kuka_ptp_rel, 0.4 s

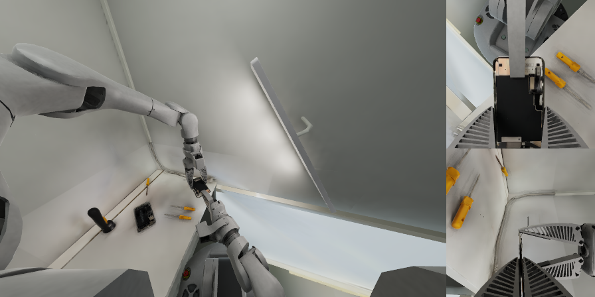R joints -101 -8 -33 -115 -100 -3 1, 302 119 98, 86 50 -10, 8 6 99, 3. L joints -44 32 136 -84 -20 -23 -62, 359 155 103, -9 -5 -99, -50 87 0, 70. Base. Camera -118 27 597, 86 -1 -51, 0 -100 0

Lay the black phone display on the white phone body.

R: PTP_REL {A1 0.00, A2 0.00, A3 -0.06, A4 0.15, A5 -0.01, A6 0.00, A7 0.00}
R: GRIP(0.0)
L: PTP_REL {A1 -0.33, A2 -0.19, A3 0.00, A4 0.01, A5 -0.25, A6 0.05, A7 -0.14}
L: GRIP(101.8)
